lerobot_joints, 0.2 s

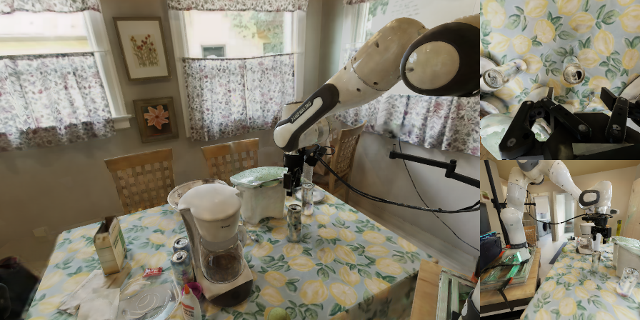R joints 10 18 -28 -117 9 134 -31, 566 -178 227, 0 -2 -100, -15 99 -3, 83. Camera 171 552 702, 63 -68 -38, -75 -66 -6
{"j1.pos": 10.0, "j2.pos": 18.0, "j3.pos": -28.2, "j4.pos": -116.6, "j5.pos": 9.0, "j6.pos": 133.6, "j7.pos": -30.6, "grip.pos": 94}

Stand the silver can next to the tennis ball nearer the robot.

{"j1.pos": 9.8, "j2.pos": 17.3, "j3.pos": -28.4, "j4.pos": -118.5, "j5.pos": 10.8, "j6.pos": 134.3, "j7.pos": -30.0, "grip.pos": 93}
